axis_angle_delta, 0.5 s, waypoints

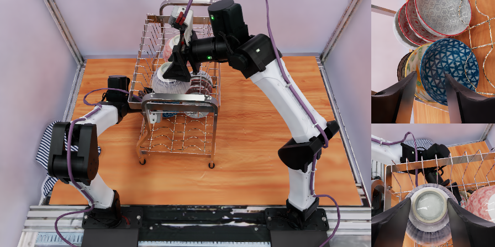R 309 97 422, 16 93 -32, 98 -18 -3, 50. L 401 153 143, 35 -85 -39, -61 11 -79, 42. Camera -189 30 962, 51 3 -86, 1 -100 -3

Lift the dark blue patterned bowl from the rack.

right position: -1.0 -0.3 1.4; rotation: 0.67 -0.52 0.53 2.2; gripper: 1.0
left position: 2.0 -1.8 0.0; rotation: 0.35 -0.92 0.17 4.3; gripper: 4.2
